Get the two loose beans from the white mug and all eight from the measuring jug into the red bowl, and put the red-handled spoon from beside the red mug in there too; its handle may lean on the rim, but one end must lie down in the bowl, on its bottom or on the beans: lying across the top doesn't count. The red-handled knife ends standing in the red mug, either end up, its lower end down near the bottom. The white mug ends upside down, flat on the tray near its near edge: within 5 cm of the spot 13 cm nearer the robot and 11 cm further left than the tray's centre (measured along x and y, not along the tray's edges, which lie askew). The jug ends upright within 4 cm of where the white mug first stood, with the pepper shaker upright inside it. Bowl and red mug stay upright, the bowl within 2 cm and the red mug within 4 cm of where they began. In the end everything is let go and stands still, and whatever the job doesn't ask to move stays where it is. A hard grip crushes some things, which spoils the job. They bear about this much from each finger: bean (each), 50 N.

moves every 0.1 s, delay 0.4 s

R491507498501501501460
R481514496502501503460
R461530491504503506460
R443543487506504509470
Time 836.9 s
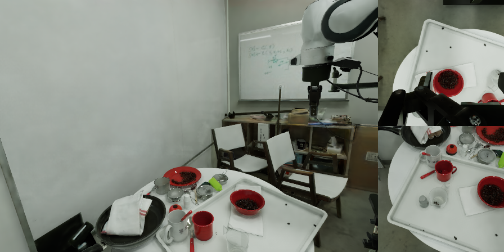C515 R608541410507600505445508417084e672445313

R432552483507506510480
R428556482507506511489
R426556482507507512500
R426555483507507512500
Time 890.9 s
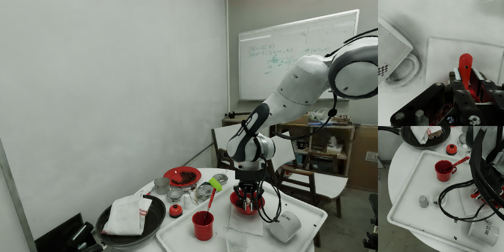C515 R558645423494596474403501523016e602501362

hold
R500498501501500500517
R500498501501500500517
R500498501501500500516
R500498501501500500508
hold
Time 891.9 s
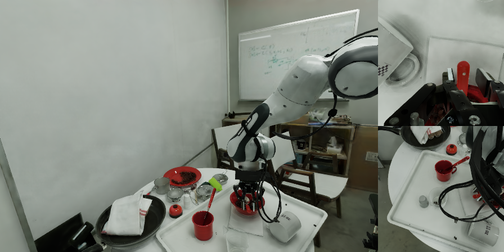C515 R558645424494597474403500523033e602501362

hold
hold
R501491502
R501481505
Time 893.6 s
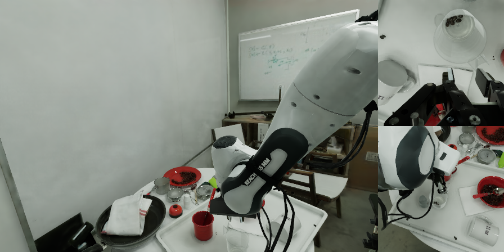C515 R537631393517595527405508531033e588496311

R488503516511501495500
R492502516507501496500
R494500513505501497500
R494501509503501497500
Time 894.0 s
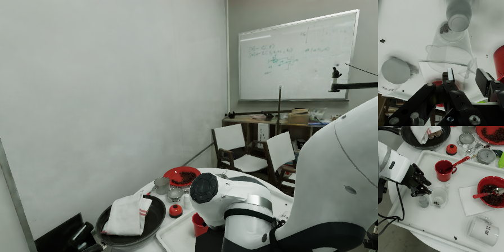C515 R529633383528581551407509536033e587511290

R494501507503501497500
R493502505502500498500
R493502503
R494502501
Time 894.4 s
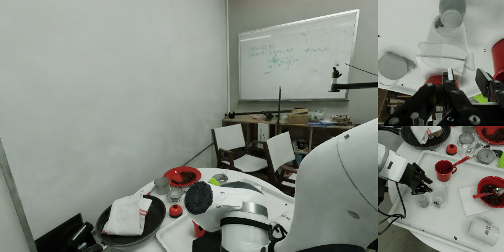C515 R529633386529578555408508538033e586516288

R496501499
R498500498
hold
hold
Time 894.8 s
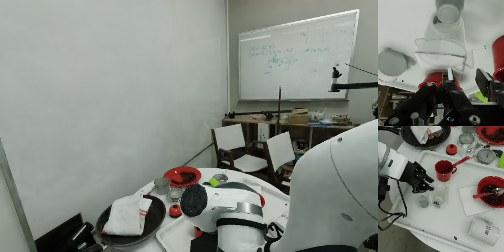C515 R528633388531576557408510538033e585518290

hold
hold
hold
hold
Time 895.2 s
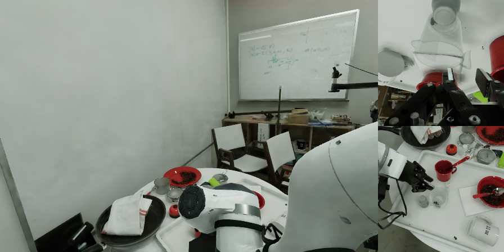C515 R527633388531576557408509538033e585518290

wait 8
R503508503
R504516507
R503516507
R502521509
R500523511
R498524512
R496522511
R494521510
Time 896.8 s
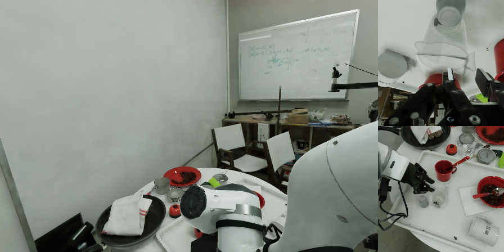C515 R529635388533576556409511539033e585519291

R493519509
R492519509
R492519509
R492520509
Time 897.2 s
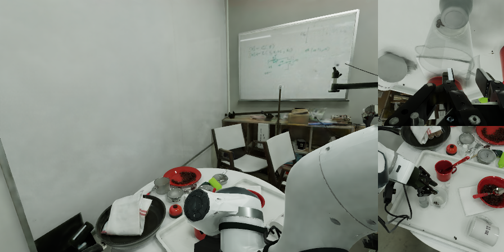C515 R531639390533576555409511539033e584521292

R492518509
R491516507
R491513506
R491512505
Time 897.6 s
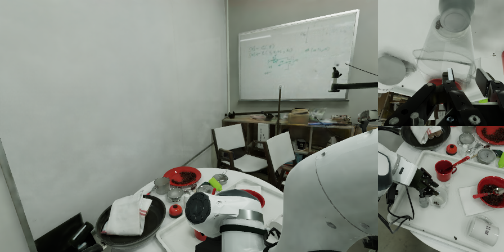C515 R531642391533576556409511539033e584522293

R491511505
R491511505
R493510504
R496508503
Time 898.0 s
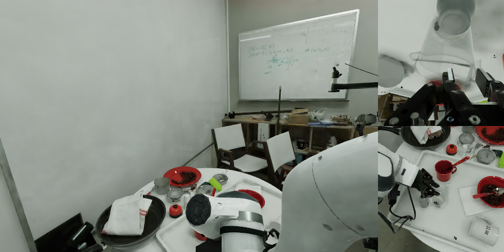C515 R532643392533576556409511539033e584524294

R497505502
R498502500
hold
R500498498
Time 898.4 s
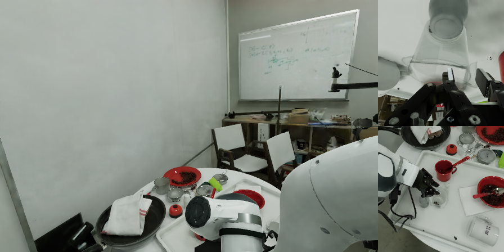C515 R530645393532576557408510538033e583525295

R501498499
R502497499
R502497500
R502497500
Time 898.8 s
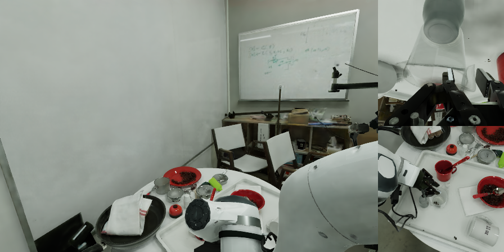C515 R529646393531576557408509538033e583527296

R502497500
R502497500
R502497500
R502497499
R502498499
R502498499
R502498499
R502499498
R501499498
R501500498
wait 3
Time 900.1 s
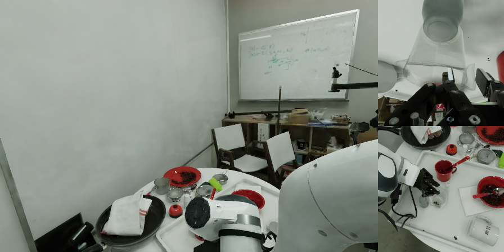C515 R529646394531576557408509538033e583527296

hold
hold
hold
hold
R500500500500500500468
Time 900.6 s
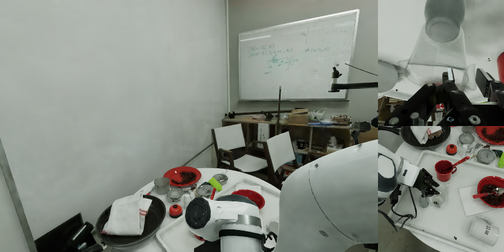C515 R529646393531576557408509538033e583527295

R500500500500500500468
R500500500500500500471
R500500500500500500481
R500500500500500500491
R500500500500500500494
R500500500500500500494
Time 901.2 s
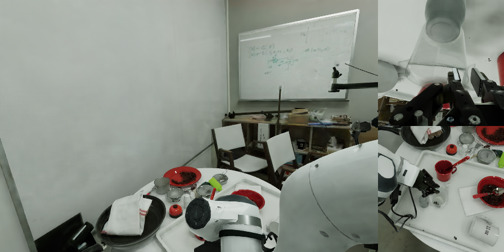C515 R529646393531576557408510538019e583527295

R500500500500500500494
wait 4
R501492503
R503485505
R503468506
R503454506500501500494
R516446515495506504494
R530445524490511507494
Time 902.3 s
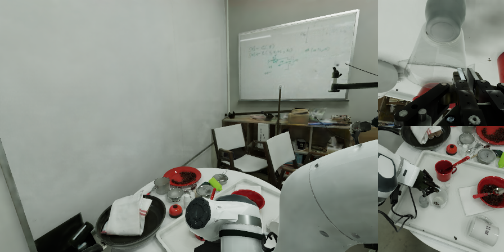C515 R530645393531576557408510538006e583526295

R546450537484517511494
R555455546480521514494
R556460553477523518494
R553462555476524521494
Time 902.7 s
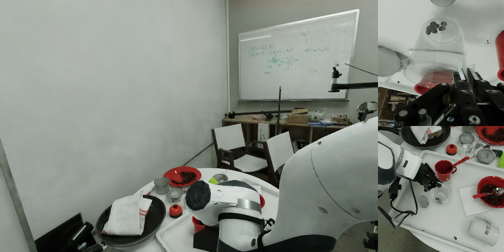C515 R530636396531577556408508539006e584520295

R540471553475525525494
R528478551475525527494
R511489548476525529494
R498497548477525530494
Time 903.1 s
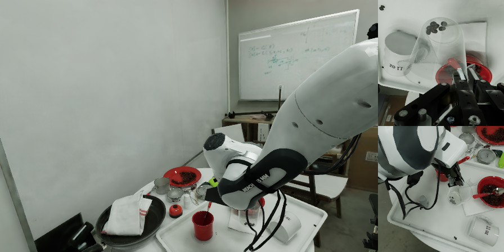C515 R548621412532588534419507558006e586500309

R482508548480524532494
R472517550481523532494
R466526549483522531495
R463532549484521529495
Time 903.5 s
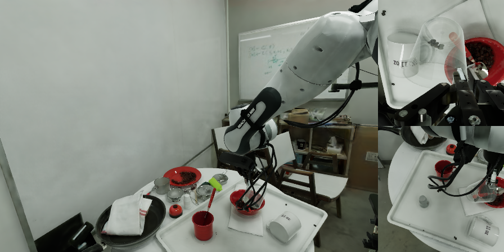C515 R560616428512599505436504577006e595487335

R468533542488517523495
R473532534491513517495
R481525523494507509495
R485517514497504504495
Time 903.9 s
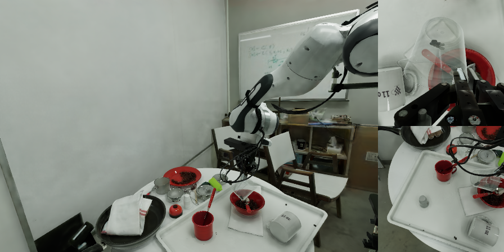C515 R555618441476596486456502590006e604489356

R489511510
R492509507
R496508507
R498509507
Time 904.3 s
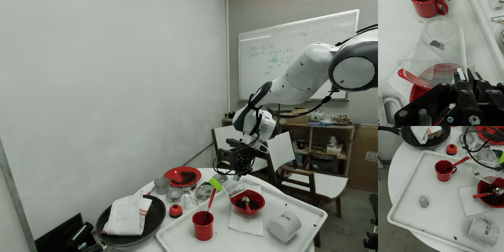C515 R550624449458589482467503594006e608497368

R500509506
R500507505
R500504504
R500501502
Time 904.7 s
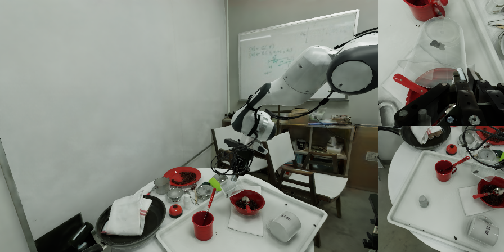C515 R547625449456588482467502594006e608499369

hold
R500498499
R500498499
R501498498
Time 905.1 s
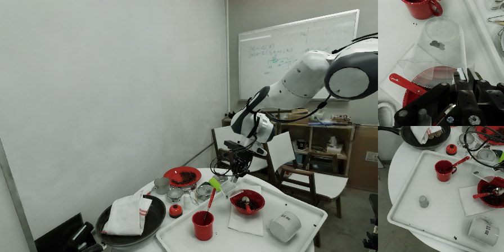C515 R547627451457588482468504595006e608502370

R501499498
R501499498
R501499498
R501499498
R501499498
R501499498
R501499498
R501499498
R501499498
R501499498
R501499498
R502501499498499506495
R504504499497499511495
R506508501495499521495
R509512504494500528495
R511512507494500530495
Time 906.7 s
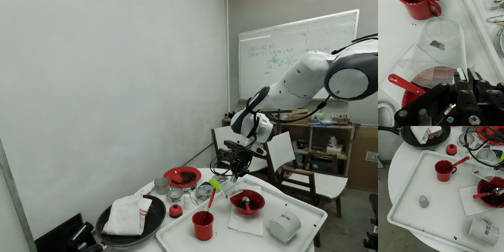C515 R547627451456588482469504595006e609503371

R511512509494500530495
R508511509495500528495
R503511510496500527495
R499511511497500524495
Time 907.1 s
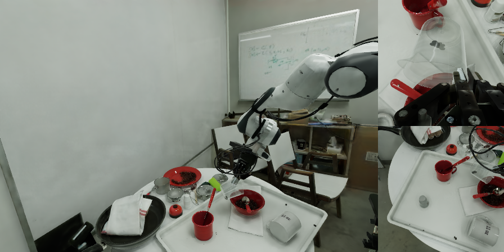C515 R548629449441578477468504595006e614504375

R498511512498500521495
R498511512498501520495
R499511512498501519495
R500511512498501519495
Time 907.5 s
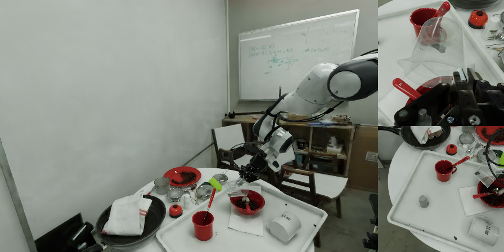C515 R552630449422556472467502594006e625509384

R502512512498501519495
R503512512498501518495
R503512511498501516495
R501511511499501512495
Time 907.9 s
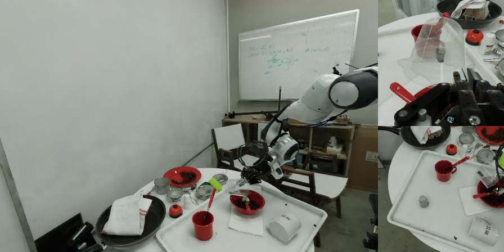C515 R553630449413539470467500595006e631517389

R499510510500501507495
R498509509501501504495
R497508508
R498508507
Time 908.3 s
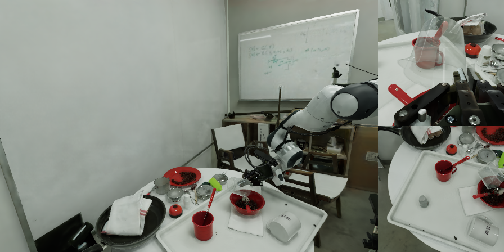C515 R554631450408524469468498595006e637527392

R499508506
R500508505
R500505505
R500502504
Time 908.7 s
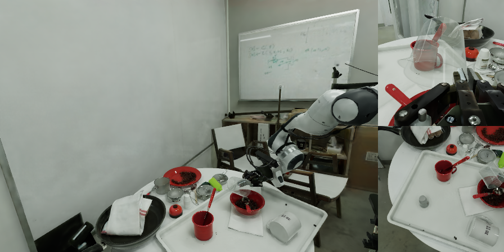C515 R554631451407520469468497595006e638531392

R500499503
R500498502
R499497500
R499498499
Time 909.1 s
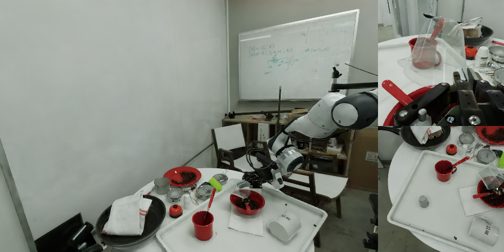C515 R554634452407519470469497595006e638534392

hold
hold
hold
hold
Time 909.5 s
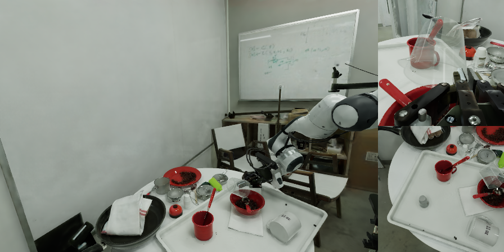C515 R554634453406519470469496595006e639535392

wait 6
R499493494502496496495
R496487489505492493495
R491473477511484485495
R487463467516477478495
R485455460520472473495
R485450457522470470495
R485452456524470470495
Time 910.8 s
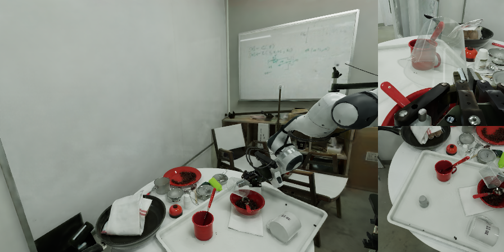C515 R553631451408521467466495594005e637531391

R486456456525471472495
R483465456526471475495
R481473457527471477495
R474482459528470481495
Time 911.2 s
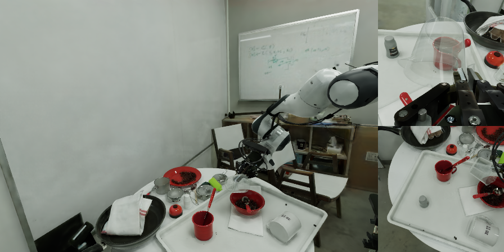C515 R546618441427547450439491579005e627513386

R469489462529469484495
R461497464530468488495
R456502466531468490495
R449510468531467494495
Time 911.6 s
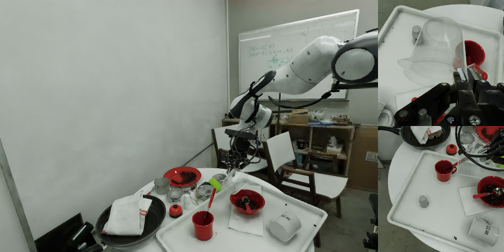C515 R538606427458574447416491554005e614495372

R444516469531466497495
R440521471531464500495
R436527474531463502495
R434530477531463502495
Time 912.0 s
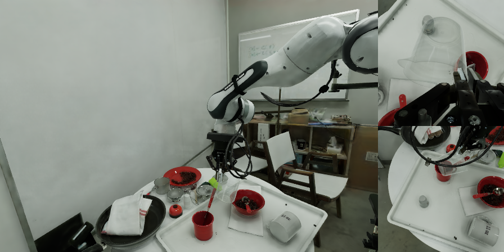C515 R524604414483591461403492522005e604490357

R431531480532462503495
R430531484531462504495
R431530487531461505495
R436529494530460507495
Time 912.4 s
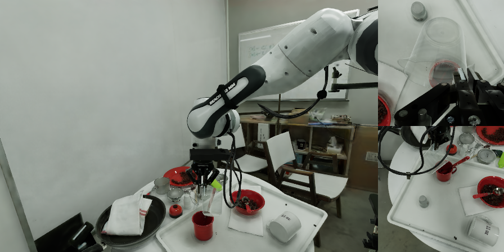C515 R505608400492599485401491487005e595492344

R441527499529460508495
R453526509527460511495
R463524516526459513495
R481522528522460515495
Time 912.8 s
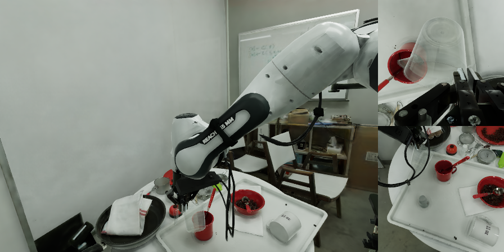C515 R487617391489599510413495452005e588500333

R496521534519460516495
R506518538515464516495
R510514538512468515495
R506518530510475512495
